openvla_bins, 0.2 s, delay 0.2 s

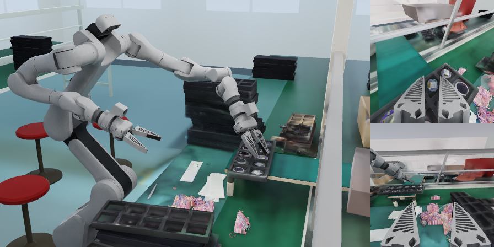R -133 83 1610, 88 44 -19, -35 33 -88, 119. L 317 123 1691, 40 86 -31, -83 19 -52, 46. Camera 903, 0 -94 -34

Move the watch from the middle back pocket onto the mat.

128 128 128 128 128 128 252 131 126 136 128 129 128 97
